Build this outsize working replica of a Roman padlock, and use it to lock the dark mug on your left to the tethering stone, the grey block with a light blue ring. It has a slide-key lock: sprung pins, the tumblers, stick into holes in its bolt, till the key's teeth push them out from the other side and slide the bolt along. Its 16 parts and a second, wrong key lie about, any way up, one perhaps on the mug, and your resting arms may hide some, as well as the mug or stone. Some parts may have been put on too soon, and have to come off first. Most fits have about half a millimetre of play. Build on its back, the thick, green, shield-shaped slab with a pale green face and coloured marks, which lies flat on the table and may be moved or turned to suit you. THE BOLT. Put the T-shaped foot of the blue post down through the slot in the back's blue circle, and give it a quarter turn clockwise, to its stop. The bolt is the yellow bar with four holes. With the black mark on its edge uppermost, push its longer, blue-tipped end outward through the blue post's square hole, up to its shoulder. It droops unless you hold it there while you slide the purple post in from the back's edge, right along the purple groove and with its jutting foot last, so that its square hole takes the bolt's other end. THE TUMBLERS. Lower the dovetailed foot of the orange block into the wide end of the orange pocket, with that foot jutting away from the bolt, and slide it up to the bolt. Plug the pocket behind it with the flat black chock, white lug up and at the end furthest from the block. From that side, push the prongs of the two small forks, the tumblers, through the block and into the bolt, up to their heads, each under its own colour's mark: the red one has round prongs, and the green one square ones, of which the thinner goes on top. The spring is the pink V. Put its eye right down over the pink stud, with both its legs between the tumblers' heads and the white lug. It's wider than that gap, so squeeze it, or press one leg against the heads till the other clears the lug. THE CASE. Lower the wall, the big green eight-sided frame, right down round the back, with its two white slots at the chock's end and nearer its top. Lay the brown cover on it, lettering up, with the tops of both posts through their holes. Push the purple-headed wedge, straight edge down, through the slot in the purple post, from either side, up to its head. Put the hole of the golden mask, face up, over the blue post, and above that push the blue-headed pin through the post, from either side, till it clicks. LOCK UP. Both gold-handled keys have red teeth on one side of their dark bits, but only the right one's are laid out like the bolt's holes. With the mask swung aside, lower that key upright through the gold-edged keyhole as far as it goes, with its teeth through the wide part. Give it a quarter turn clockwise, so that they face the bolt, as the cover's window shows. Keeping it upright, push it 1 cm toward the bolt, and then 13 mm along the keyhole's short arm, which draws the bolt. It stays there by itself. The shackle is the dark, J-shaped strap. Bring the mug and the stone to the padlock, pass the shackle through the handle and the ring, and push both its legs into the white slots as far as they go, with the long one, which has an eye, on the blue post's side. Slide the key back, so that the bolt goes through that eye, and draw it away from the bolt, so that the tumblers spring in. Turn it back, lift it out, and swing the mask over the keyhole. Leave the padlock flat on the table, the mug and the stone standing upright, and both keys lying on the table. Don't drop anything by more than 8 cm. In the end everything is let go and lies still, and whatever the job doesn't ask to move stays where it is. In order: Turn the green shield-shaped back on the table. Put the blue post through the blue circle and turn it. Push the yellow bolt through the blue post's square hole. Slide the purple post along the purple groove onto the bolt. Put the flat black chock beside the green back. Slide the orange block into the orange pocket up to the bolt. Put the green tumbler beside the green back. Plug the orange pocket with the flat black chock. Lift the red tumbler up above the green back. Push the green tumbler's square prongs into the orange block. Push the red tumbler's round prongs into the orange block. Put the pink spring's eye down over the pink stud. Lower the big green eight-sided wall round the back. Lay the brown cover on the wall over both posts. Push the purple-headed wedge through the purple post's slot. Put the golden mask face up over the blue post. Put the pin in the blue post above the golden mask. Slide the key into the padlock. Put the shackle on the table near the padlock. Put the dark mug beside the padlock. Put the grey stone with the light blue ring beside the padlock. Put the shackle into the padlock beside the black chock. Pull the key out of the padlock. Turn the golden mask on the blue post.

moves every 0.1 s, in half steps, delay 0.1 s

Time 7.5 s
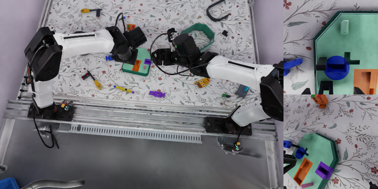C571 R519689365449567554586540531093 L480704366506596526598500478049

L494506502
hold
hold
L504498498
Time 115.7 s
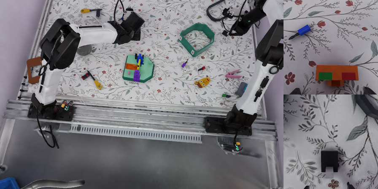C571 R613704407481597516560499580042 L482707409505573569600501492072

R490536503 L512480529506502496500
R488540503 L512484531506502496500
R488542503 L512486531506502496500
R488538503 L512482527506502496500
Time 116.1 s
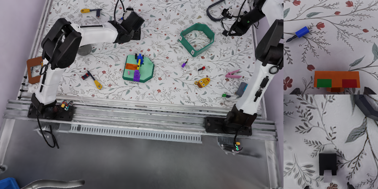C571 R613706407481597517561498580042 L482708411505573569600501492072

R488536503 L511476523506502496500
R490536499 L513470521508502496500
R490536497494502502500 L513470521508502496500
R490536495494502502500 L511472519506502496500
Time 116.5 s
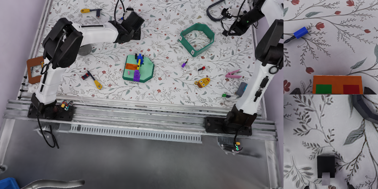C571 R613706408481597518561497580042 L483709412505572569600501492072

R490536497494502502500 L509472517506502498500
R492530498494502502500 L507476516506502498500
R494524500 L503486510
R498520498 L500494504
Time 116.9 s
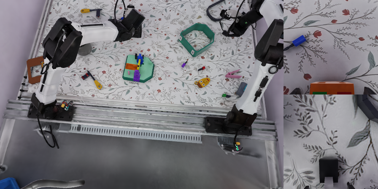C571 R611709407481597516561499579042 L484706414507571570600500491072

R500510500 L500496502
L502496500
L502496500
L502496500
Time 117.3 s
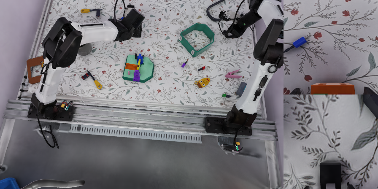C571 R611710407480597515561500579042 L484705414507571571600500490072

L502496500
L502496500
L502496500
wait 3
R500496502
R500496502
R500496502
R500496502
hold
hold
R500498502502500500460 L500498500500500500460
R500498502502500500460 L500498500500500500460
R500498500500500500472 L500498500500500500460
R500498500500500500491 L500500500500500500460
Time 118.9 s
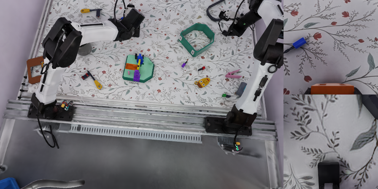C571 R611710407481597516561500579009 L484705414507570571600500490044

R500498498500500500491 L498498500500500500460
R500498500500500500491 L500500500500500500460
R500484500 L500486500
R500470500 L500472500
R492444500498504500491 L501456488496510502490
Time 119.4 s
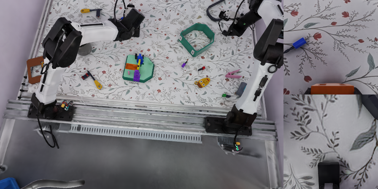C571 R612709408481597516561499579009 L484705415507570571600500490044

R482426497496506500491 L503444478492518504490
R457422489490516501491 L502446464488528507490
R435424480484524501491 L505444458488536505490
R424430472482528501491 L507454455488538505490
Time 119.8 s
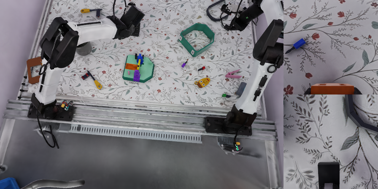C571 R608701410481597516565500576009 L485699412511573568598501482044

R418436469480536499491 L503472448486542507490
R420442467482542495491 L498494440485546511490
R436448470486542495491 L493506442485542511490
R434450468488544493491 L494504438485544511490
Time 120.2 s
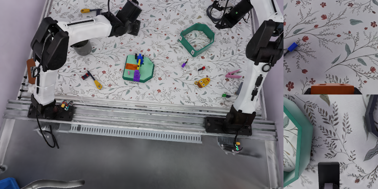C571 R594697407483598509575507566009 L487694406522575562593502464044

R432452468490548493491 L496496438486546507490
R444456471491544490491 L495494444488540507490
R438462468491544490491 L494492440490542505490
R434468462491548488491 L494492436490546505490
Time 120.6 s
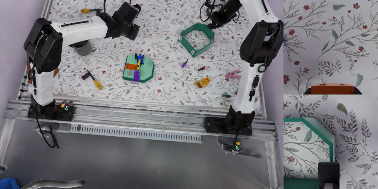C571 R583694404486599507585508552009 L488693400530578555586503448044

R450472465493542490491 L492498440490540505490
R443474457493546488491 L494494438490544503490
R441476451493548488491 L496492434492548500490
R457480456493544488491 L492498438492542500490
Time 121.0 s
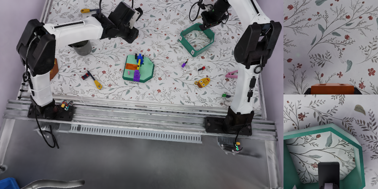C571 R572692401491599505593507535009 L488691393539580546575503433044

R447482451495546488491 L490496432492544498490
R447482449495550486491 L492494428492548498490
R463482454497544488491 L492498436492542498490
R453480453501546486491 L492494432494546496490
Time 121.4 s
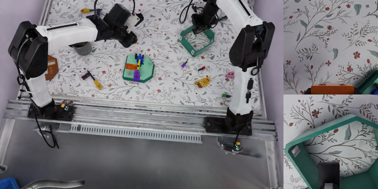C571 R561692395495600503598504517009 L487690386547580537561501421044

R453482447501548486491 L492494426494548494490
R467482456503544486491 L488500433494542496490
R459482450505546486491 L490496428496546492490
R459482446507550486491 L491494422495548490490
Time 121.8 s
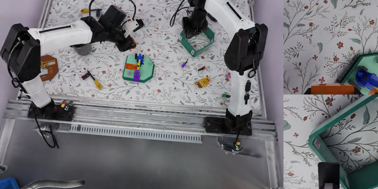C571 R552692388499600503600501500009 L487688379554580528546501411044

R475482457507544488491 L490500430496542492490
R465482452509546487491 L492496428497544490490
R463484450511550487491 L492496424499548486490
R477486457511542487491 L490502432497540488490
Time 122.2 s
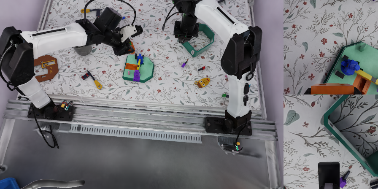C571 R544692381504600503598496481009 L486687370559578518529500404044

R471488450513544487491 L492502434497540486490
R469488448517548487491 L496500440499540484490
R482486461515542489491 L495504450497532488490
R475490455519544489491 L493508448497530488490
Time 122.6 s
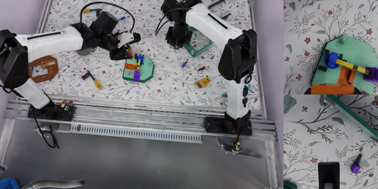C571 R536693373509599504593493464010 L485688363564576509514500401044

R473494452521548491491 L495510452499530486490
R475500443523552489491 L491516448497528486490
R470504442525552490491 L493518450497528486490
R477514451526548492491 L496524460497524486490
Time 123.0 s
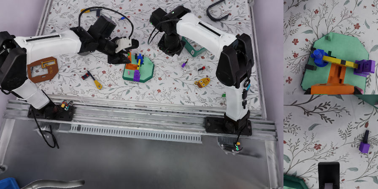C571 R529695364513599507584493447010 L484690359567575503504501400044

R490522463526544494491 L498530468497520488490
R498528474524540495491 L498532474497514488490
R501528482524534497491 L499536478495510490490
R504514494520524497491 L499530482494508492490
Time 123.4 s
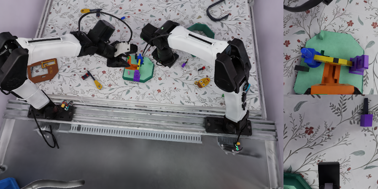C571 R526701356517598510574494433010 L483693357569572502499503400044

R506514498518518497491 L499532482492508494490
R508512502516514497491 L499536482492508496490
R512514499514510495491 L495540480490508499490
R514514499512506493491 L493538478490508499490
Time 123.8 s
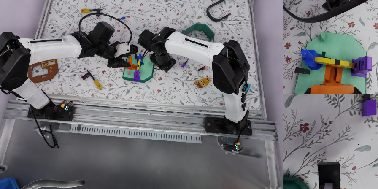C571 R524705355517598513569498427010 L484695358570571502499504400044

R514512501512504493491 L493530476490508499490
R516514503510502493491 L493526478490508499490
R518510503510502491491 L493526476490508499490
R518510503508502492491 L493526476488508499490
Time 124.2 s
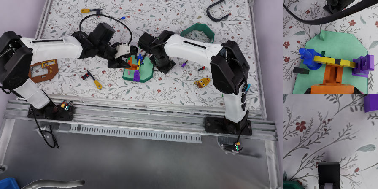C571 R524707355516598514568500426010 L484696357571571502498504400044

R518512503508502492491 L493524478490506499490
R520518501508500492491 L495514486492504498490
R522518499505500490491 L500502494
R522512499505500490491 L502498498
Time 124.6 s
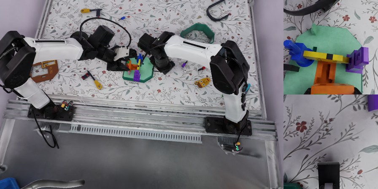C571 R524709355515598515567501426010 L483699355571571497496500400044

R518506501505500490491
R520504501505500490491
R520506501505500490491
R520506501505500490491
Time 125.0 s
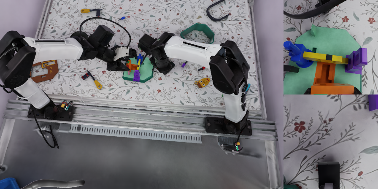C571 R524709355515598515567501426010 L483698355571570497496500400044

R518504499505500490491
R514502499504500494491
R508498500
R504498500
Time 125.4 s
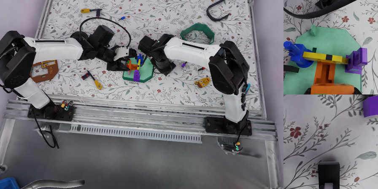C571 R526710355520597517568499426010 L483698355571570497496500400044

R500496502
R498494502
R498496502
R498494502
R498496502
R498496502
R498496500
R498496502
R498496500
R498496500
R498496500
hold
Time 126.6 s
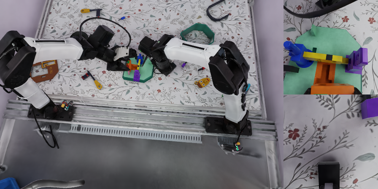C571 R526709355520596518568500426010 L483699355571570497496500400044

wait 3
R500504500
R500506500
R500508500
R502510498498502500491
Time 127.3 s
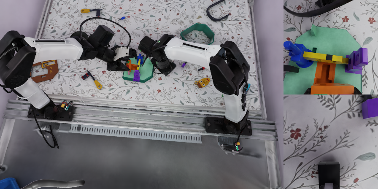C571 R526709356519596518568501426010 L483699355571570497496500400044

R502510498
R504510496
R504510496
R504510496
R504510496
R504508496
R504508496
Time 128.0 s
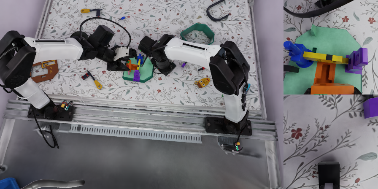C571 R526710355519597518567501426010 L483699355571570497496500400044

R502506498
R502506498
R502506500
R502504500
R502504500
R502504500
R502504500
R502504500
R502504500
R502504500
R502504500
R502504500
R502504500
hold
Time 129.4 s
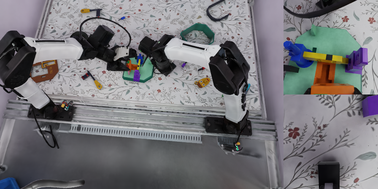C571 R526710355519597517567500426010 L483699355571570497496500400044

hold
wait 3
R500500500
R500500500500500500519
R500500500500500500519
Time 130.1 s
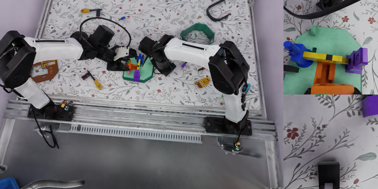C571 R526710355519597517567500426010 L483699355571570497496500400044

R500500500500500500517
hold
hold
hold
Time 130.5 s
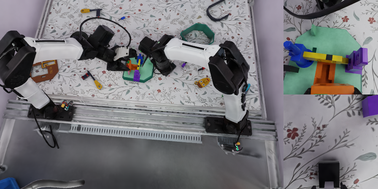C571 R526710355519597517567500426027 L483699355571570497496500400044

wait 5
R494488496
R492474492
R481454489502492500500
R471436486506484502500
R459430486512472503500
R451430483518458505500
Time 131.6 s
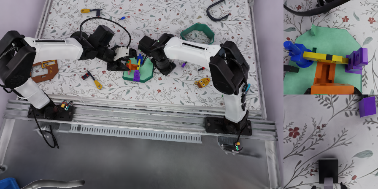C571 R525708354519597517568499427027 L483699355571570497496500400044

R449428483524450505500
R449428489528446506500
R451434493530444504500
R453444493532444502500
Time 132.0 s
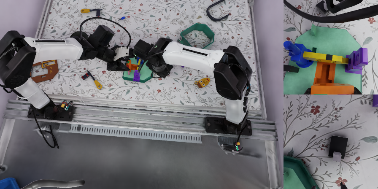C571 R519702350513595527582505443027 L483699355571570497496500400044

R451446493534444502500
R449444491534444504500
R447438491536444504500
R445434491538444506500
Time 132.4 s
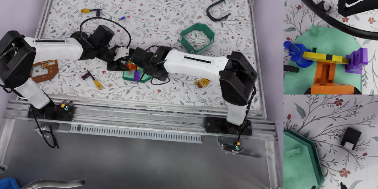C571 R514699347507592538594507466027 L483699355571570497496500400044

R445434489540444506500
R445434485540446504500
R445430483540448504500
R445428483542448505500
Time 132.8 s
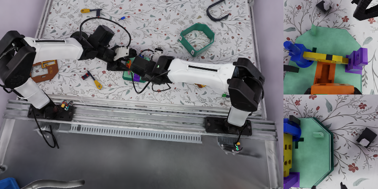C571 R509696343497587550599509490027 L483699355571570497496500400044

R451426479542448505500
R453424477544450505500
R450418475546452505500
R450416473548452505500
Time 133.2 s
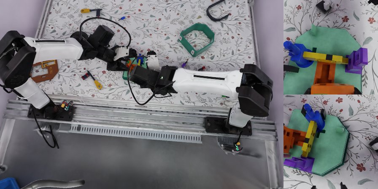C571 R505691339485579559599508515027 L483699355571570497496500400044

R454416471548454505500
R458416468548456505500
R462416470545462507500
R466416472543466507500
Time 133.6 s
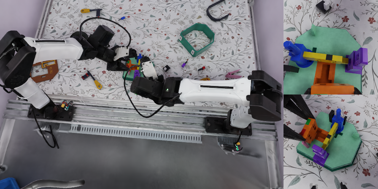C571 R501686333473570566593501537027 L483699355571570497496500400044

R473428484533476510500
R478438493525486511500
R482448501519492511500
R484454501515496511500
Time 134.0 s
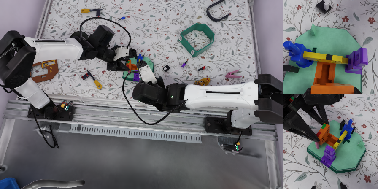C571 R499682331467564569589497545027 L483699355571570497496500400044

R486458499513496511500
R488458497511498511500
R490464497511498511500
R492472496506498508500
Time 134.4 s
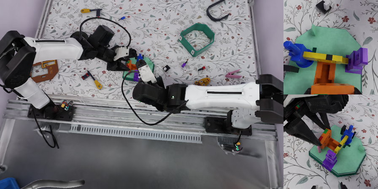C571 R498679331465560571589498546027 L483699355571570497496500400044

R496486500
hold
hold
R500504500
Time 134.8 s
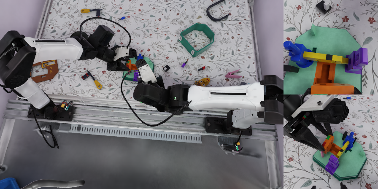C571 R497676331463558573589499546027 L483699355571570497496500400044

R500504500
R500504500
R500504500
R500504500
R500504500
R500504500
hold
R500504500
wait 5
L500500504500504500490
L500500508500510500490
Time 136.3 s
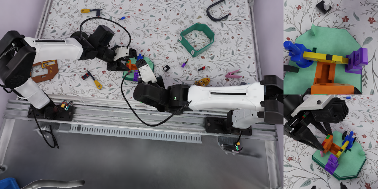C571 R498677331463558573589498546027 L483699355571570497496500400044

L503500512500514500490
L503502518500518498490
L503500520502518498490
L503500518502520496490
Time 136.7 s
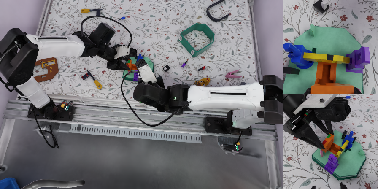C571 R498677331463558572588498547027 L483699357570571492490498401044

L503498512502514496490
L502498506502510496490
L502498502502506498490
L502496504
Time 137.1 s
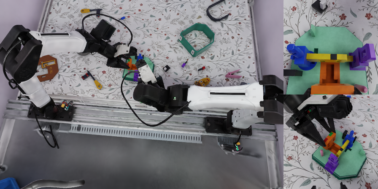C571 R497677331463559572588498547027 L483699357570571488485498401044

L504496506
L504496508
L504496508
L502498506
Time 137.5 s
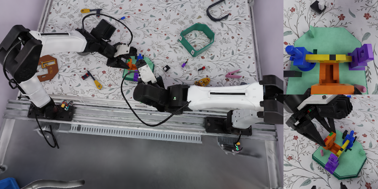C571 R497677331463559572588498547027 L484699358570570487483499401044

L500498504
hold
hold
hold
L502500502
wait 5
L500504502
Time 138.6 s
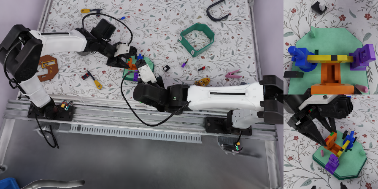C571 R497677331463559572588498547027 L484699358570570488483499401044

L498506500
L498506500
L496504498
L496506498
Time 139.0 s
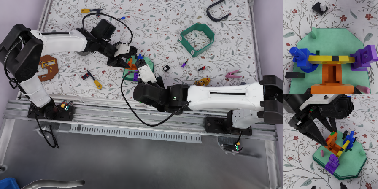C571 R497677331463559572588498547027 L484699359571570488483500401044

L496508496
L496508496
L496510496
L496512494
L496512494
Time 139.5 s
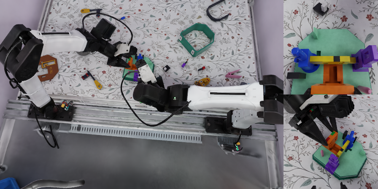C571 R497677331463559572588498547027 L484699359571570488483500401044

L494512494
L494512494
L494514492
L494514492
L494516492
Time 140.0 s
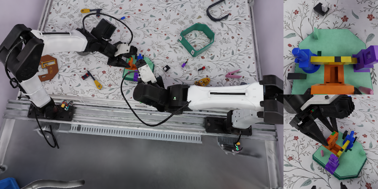C571 R497677331463559572588498547027 L485699359571569489483501401044

L492516492
L494514492
L494512492498500502490
L494510492
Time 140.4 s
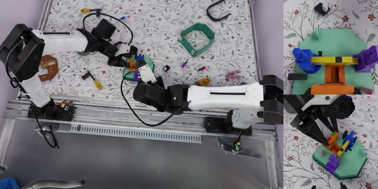C571 R497677331463559572588498547027 L485700359571569489483501401044

L494510492
L494512492
L492512492
L491512490
L492510492
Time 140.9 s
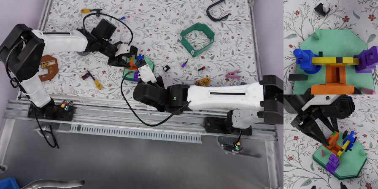C571 R497677331463559572588498547027 L485700359571569489483501401044

L494508494
L496506496
L496506496
L496506496
L496506496
L496506496
L496506496
L496506496
L496506496
L496506496
L498502494
L500498492
L496500492
L490500497
L488502497
L488502493
